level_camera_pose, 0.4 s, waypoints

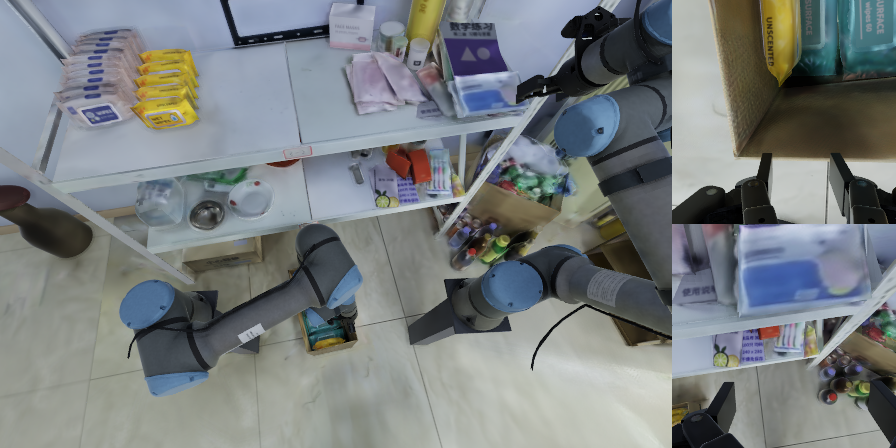R 463 511 581, -1 87 49, 100 -1 4, 87. L 63 1428 221, 11 97 -20, -16 21 96, 40. Camera 1691, 0 89 45, 100 0 0
R616628395499587549600499504087 L516857305511597480484521596040

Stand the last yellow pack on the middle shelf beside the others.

L508863299510598482484520597040
